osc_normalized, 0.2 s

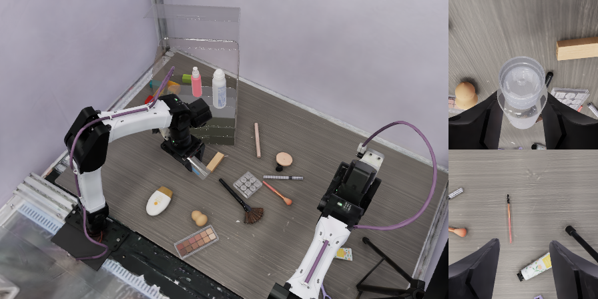R 372 -309 227, 77 -1 -64, -1 -100 1, 51. L 299 143 97, 3 1 -100, 99 -15 3, 37. Camera -231 -288 1215, 47 28 -84, 51 -86 0

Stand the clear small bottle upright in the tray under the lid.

[0.000, 0.000, 0.000, 0.000, 0.000, 0.000, -0.16, 0.019, 0.022, 0.081, 0.183, -0.047, -0.104, 0.60]
